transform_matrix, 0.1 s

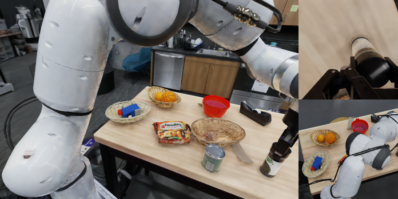R 428 -484 102, -2 2 -100, -94 34 2, 50. Camera -109 -322 497, 73 48 -49, 56 -83 2
matrix: -0.339 -0.941 -0.019 0.428 -0.941 0.338 0.016 -0.484 -0.008 0.024 -1.000 0.102; gripper: 0.050

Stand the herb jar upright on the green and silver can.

matrix: -0.339 -0.941 -0.005 0.427 -0.941 0.339 0.003 -0.481 -0.001 0.006 -1.000 0.101; gripper: 0.009
